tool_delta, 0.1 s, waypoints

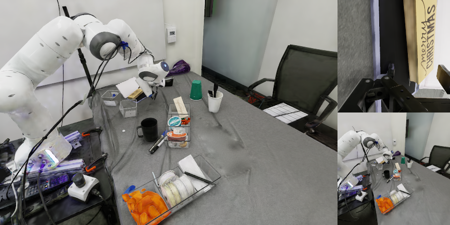R -232 587 1143, -55 69 46, -54 -72 44, 62. Camera 626, -3 57 82, 100 6 0

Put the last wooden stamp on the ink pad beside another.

R504498494500503499499
